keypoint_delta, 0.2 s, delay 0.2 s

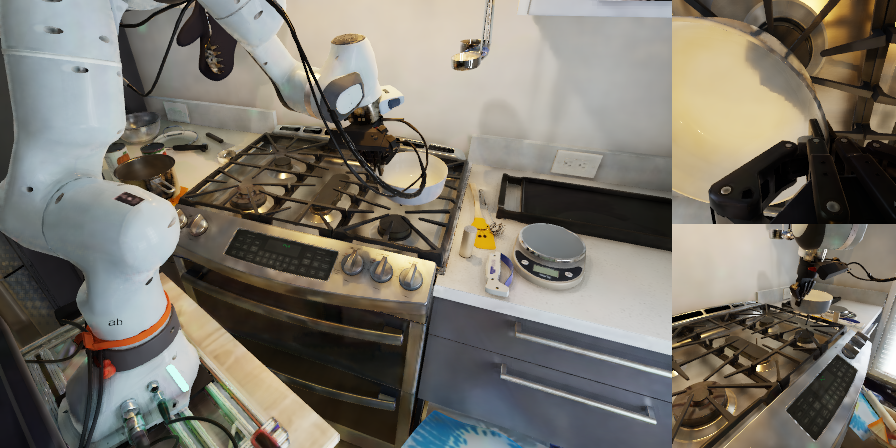R 99 477 891, 24 95 20, -89 13 43, 6. Camera 633, -2 59 81, 100 3 0

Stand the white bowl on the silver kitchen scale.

R497497497492502496503500492
